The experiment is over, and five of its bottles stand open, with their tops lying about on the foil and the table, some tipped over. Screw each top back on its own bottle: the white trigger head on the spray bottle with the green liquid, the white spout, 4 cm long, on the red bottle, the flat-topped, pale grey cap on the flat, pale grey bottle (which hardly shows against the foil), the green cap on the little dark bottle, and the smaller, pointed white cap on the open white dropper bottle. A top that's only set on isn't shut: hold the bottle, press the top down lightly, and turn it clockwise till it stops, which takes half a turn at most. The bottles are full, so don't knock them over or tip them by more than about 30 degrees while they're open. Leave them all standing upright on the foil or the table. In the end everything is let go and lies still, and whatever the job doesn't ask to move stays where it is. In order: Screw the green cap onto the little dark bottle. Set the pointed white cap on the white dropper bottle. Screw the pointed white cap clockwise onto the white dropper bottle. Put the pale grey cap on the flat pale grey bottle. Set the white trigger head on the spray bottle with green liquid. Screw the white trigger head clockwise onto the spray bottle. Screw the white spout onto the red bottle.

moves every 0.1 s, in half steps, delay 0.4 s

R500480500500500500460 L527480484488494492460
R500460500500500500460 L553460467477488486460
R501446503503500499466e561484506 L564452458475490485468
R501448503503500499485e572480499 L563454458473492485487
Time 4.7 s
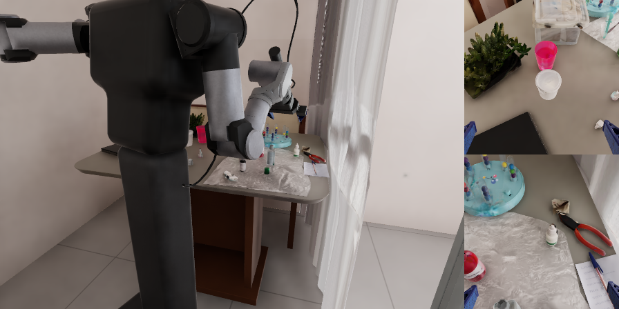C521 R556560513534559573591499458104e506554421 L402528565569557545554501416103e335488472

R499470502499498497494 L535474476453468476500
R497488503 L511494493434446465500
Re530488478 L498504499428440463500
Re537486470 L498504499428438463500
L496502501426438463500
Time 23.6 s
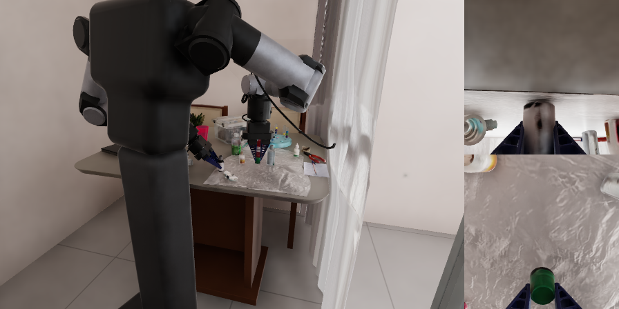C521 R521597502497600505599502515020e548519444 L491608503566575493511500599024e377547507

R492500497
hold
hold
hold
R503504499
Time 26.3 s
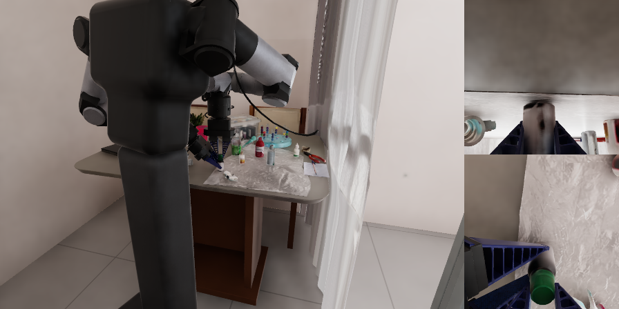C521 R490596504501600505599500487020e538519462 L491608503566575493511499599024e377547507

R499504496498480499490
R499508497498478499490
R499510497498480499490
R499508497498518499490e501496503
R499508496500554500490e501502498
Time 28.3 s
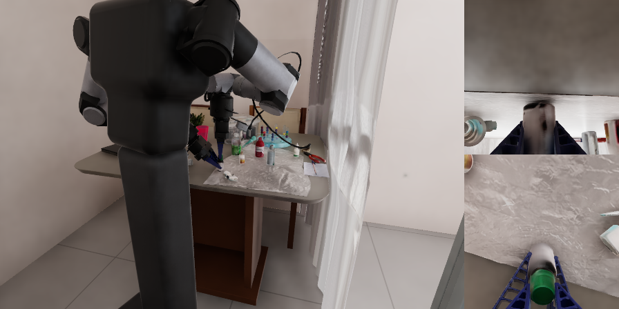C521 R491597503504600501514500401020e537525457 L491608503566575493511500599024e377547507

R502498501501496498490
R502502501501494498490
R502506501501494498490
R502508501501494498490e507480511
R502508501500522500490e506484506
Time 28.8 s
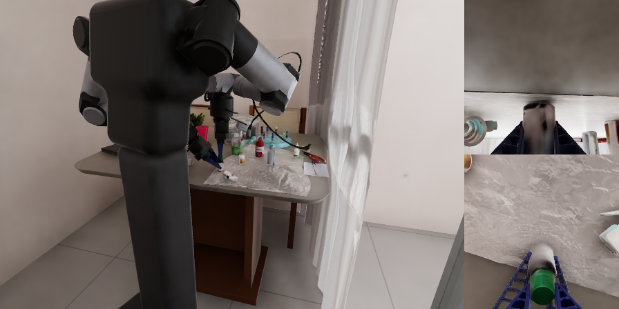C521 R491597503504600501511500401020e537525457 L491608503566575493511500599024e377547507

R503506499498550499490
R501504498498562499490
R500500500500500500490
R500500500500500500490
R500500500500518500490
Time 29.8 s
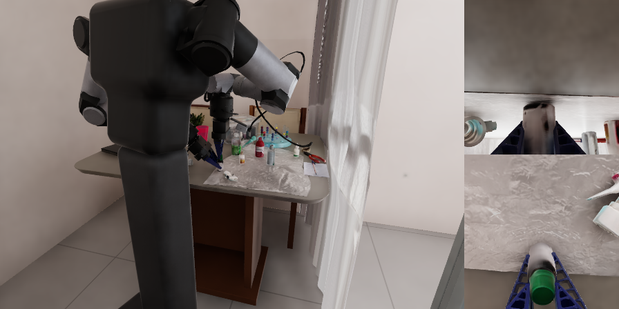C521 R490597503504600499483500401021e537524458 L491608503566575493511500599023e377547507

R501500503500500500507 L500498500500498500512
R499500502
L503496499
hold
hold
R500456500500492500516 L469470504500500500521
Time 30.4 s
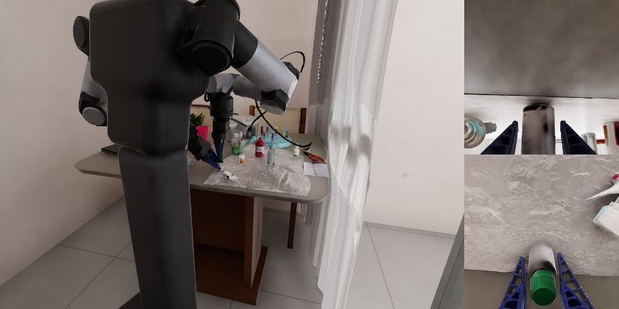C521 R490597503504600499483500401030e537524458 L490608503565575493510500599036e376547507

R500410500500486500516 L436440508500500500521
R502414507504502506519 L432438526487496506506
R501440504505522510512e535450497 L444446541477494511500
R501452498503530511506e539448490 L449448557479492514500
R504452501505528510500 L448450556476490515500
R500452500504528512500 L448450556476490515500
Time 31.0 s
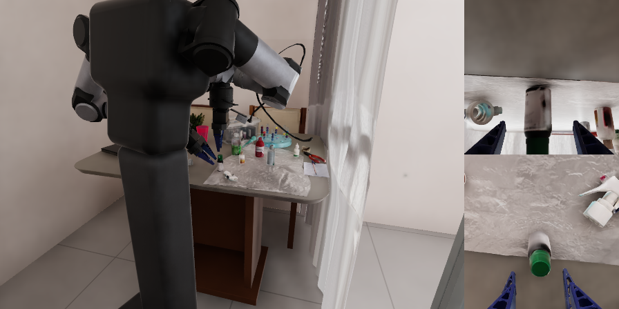C521 R490586503503600499487500401047e539520459 L482601504565576492510503599055e369542510

R500450500504530512500 L449452559478488516500
R500450500505530510500e526460485 L447454558478488516500
R500452500503530509500e528454486 L447454558478486516500
R502472501503516503500 L470474540491492509500
R500492500 L492492518
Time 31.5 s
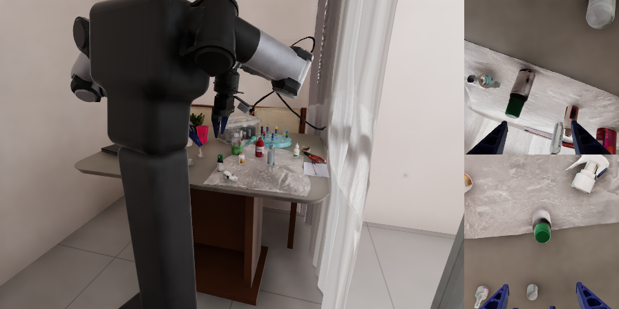C521 R490573503493600503462500408055e546512457 L468588515555580477499528596053e361525525

hold
hold
hold
L496504501497498503500e499498502
L493508496487492506500e501498503
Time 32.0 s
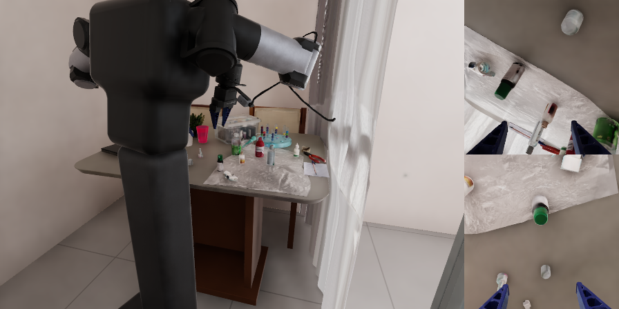C521 R490566503489599507448500415055e550506454 L460581524551581471490539592053e358514530

L487516489475482511500e500498500
L480522485465474516500e500498500
L474526483458466520500e499496502
L473528485450460523500e499494502
L470528488442452527500e501496504
L470528496439446532500e501494504
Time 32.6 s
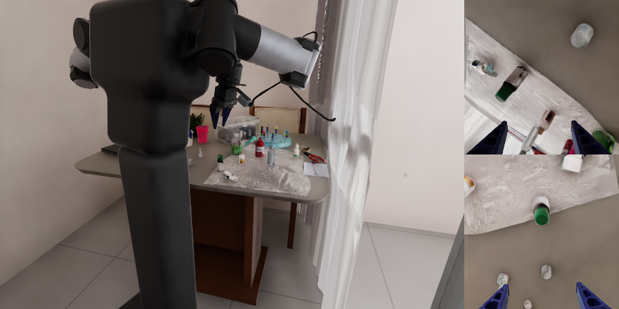C521 R490566503489599507447500415055e550506454 L458582522549580465480550584053e359513531

L472528503438442534500e501494504
L473526512438438534500e501494504
L473526525437434536500e501494504
L473526537439434537500e501494504
L473526548442434534500e501494504
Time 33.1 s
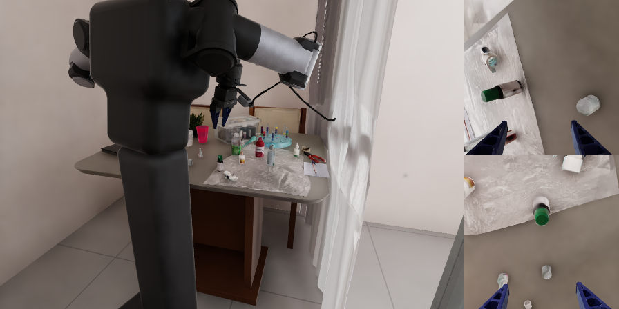C521 R490566503489599507447500415055e550506454 L452588518550568447438571533053e359512532

L470528558448434531500e499494502
L467528563452436530500e499494502
L465526566457440528500e499494502
L466526565463446522500e501494503
L467524561471454518500e501496503
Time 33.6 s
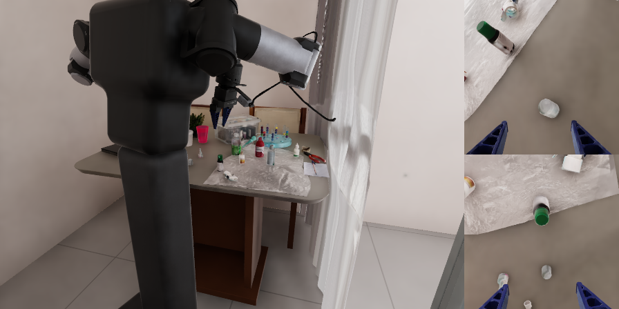C521 R490566503489599507447500415055e550506454 L446593527565554447424545452053e359511533

L468520551476462515500e499496502
L478514541484472511500e499496502
L484510522491484508500e500498500
L493504508497494503500e500500500
L496504501
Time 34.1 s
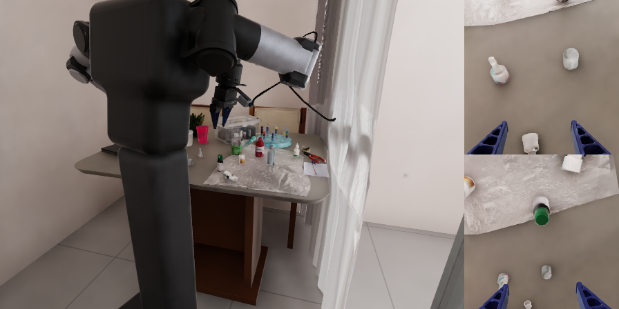C521 R490566503489599507447500415055e550506454 L439598542578552464454507411053e359509533

L497504501
L498502499
hold
hold
R504500501499502502500e502506494
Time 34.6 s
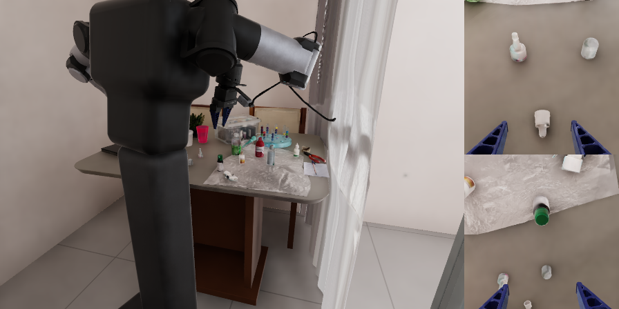C521 R490566503489599507447500415055e550506454 L436600547579553469463500407053e359509533

R516504508502510507500e506522475
R537512515507522511500e511540447
R561520512506532513500e513554424
R582528502506538513500e508558408
R602538490504542508500e502554398
R610542473501542503500e498544398
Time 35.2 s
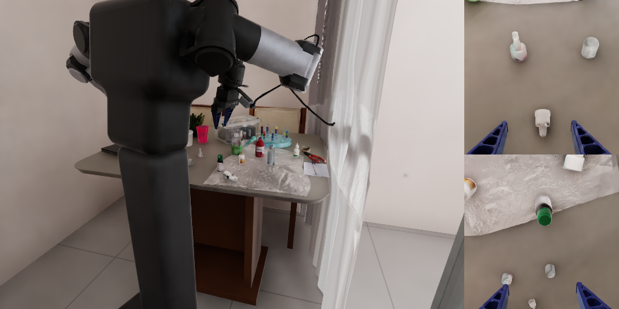C521 R492567505486599509443500418055e551509450 L436600547579553469463500407053e359509533

R606540461500538500500e494534405
R587534459499530497500e492522423
R554520472499518497500e494512454
R520506490501506498500e497504482
R504500499
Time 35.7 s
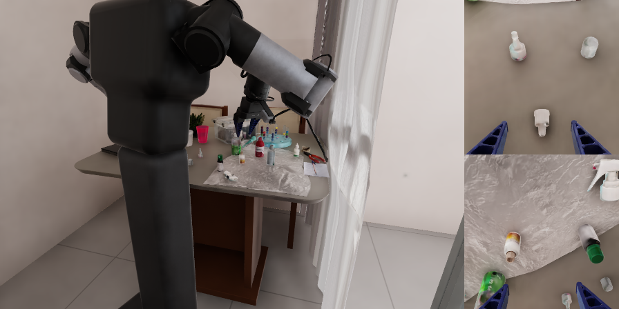C521 R516575502486597519419499442055e552521428 L436600547579553469463500407053e359509533

hold
hold
hold
R496506507501500503500e497504501
R484522524508498509500e488518498
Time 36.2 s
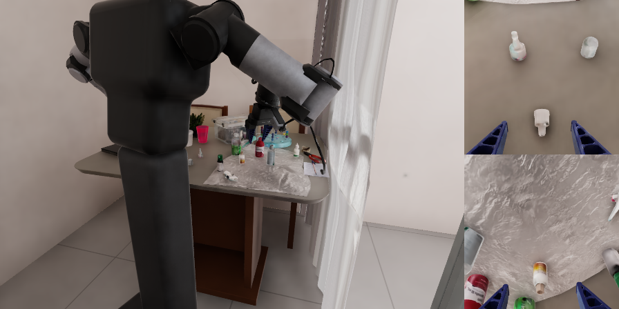C521 R525579498489597520413500451055e550525418 L436600547579553469463500407053e359509533

R470544545516498516500e475534494
R463562555523500520500e466544489
R464574558525500519500e459548484
R470578551524502516500e454548485
R478572541522504511500e456544485
R485558527516506508500e462534487
R489538513509504505500e475520492
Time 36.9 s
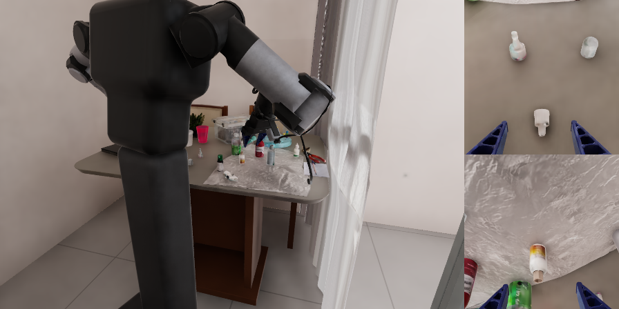C521 R520588508479592534414499449055e546531417 L436600547579553469463500407053e359509533

R495518503e491508497
R497504501
hold
hold
hold
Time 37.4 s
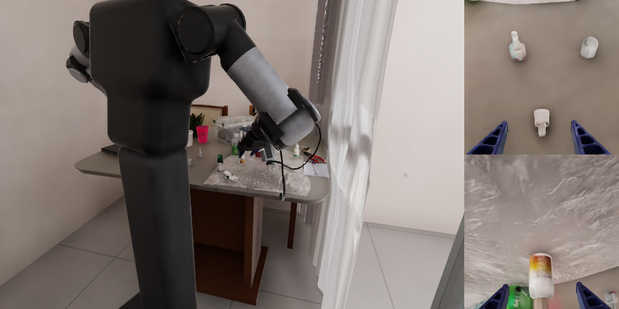C521 R516602517473584548413500452055e537539414 L436600547579553469463500407053e359509533

R496506507506500502500 L503508497500500500493
R494508511511500506500 L508516496500500500493
R493510508512500508500 L508520496
R497508509510500508500 L508518501
R497508508508502507500 L506516500
R498504506506502506500 L504510501
R496506505501502503495 L504508501500500500490
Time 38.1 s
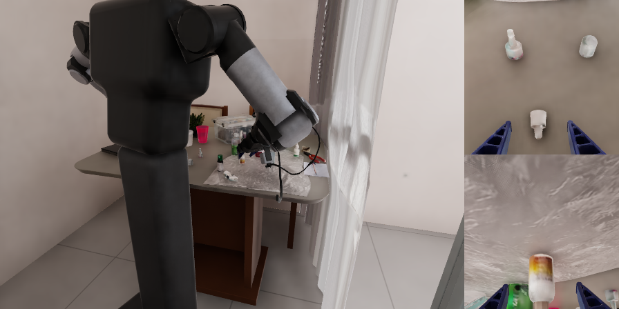C521 R515603518471580552413501451055e536540413 L437602546579553468463500407047e359511533

R495506509499500502495 L505508504502500501490
R492506510 L506508502503500499494
R493506508 L506506502
R494506506 L504506501
R496506505 L504506501
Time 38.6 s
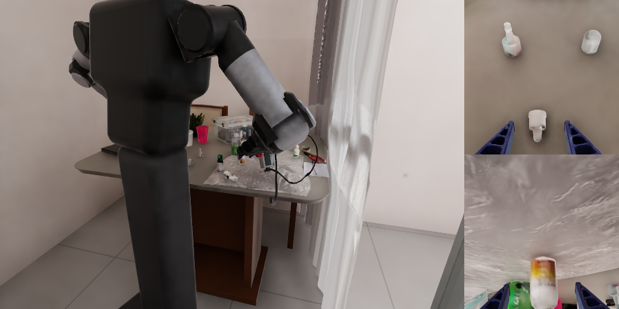C521 R514605520469576557413500452052e534541412 L438605545579553469463500407040e361514533

R496506505 L504506501
R496504507 L503506503
R496504505 L503504503
R498504506 L504504501
R499502504 L504502501
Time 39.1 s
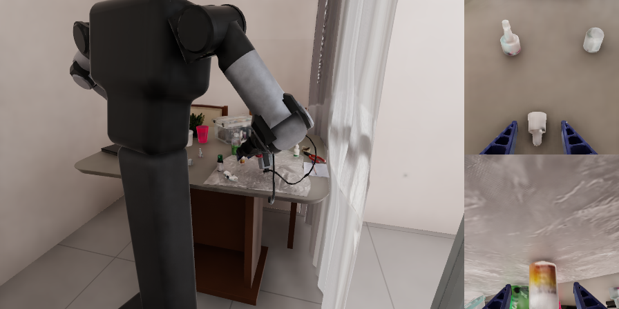C521 R513606522468576556413500451051e533542414 L439607545579553469463500407037e361515532

R499502504500500500489 L503504503500500500494
R496504505500500500489 L503504503500500500494
R496504505500500500494 L502504501
R496504505 L502504501
R498504506 L504504501
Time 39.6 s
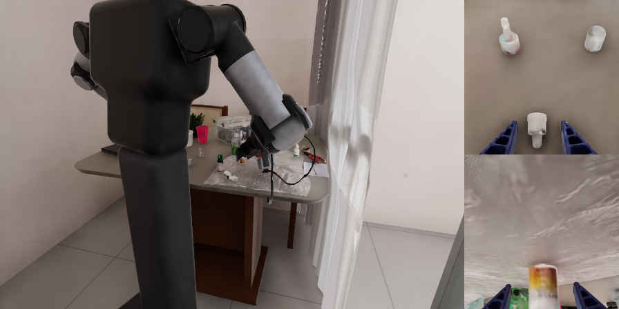C521 R513607523468576556413500451049e533543416 L440608545579553469463500407036e362517532

R496504505 L503504503
R496504505 L503504503
R497502503 L501504503
R499500502502500501460 L501502503500500500468
R500500500502500501460 L501500503500500500468
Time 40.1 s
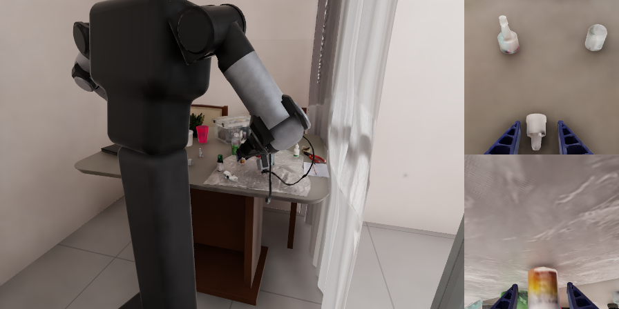C521 R512608524468576556413500451041e532543417 L441609544579553469463500407032e363518532

R498500499500502500474 L501498503502500501483
R498500499500500500484 L501498503502500501485
R498500499500498500485 L499500502500500500485
R500500500499500502485 L499500502500500500485
R500500500500500500485
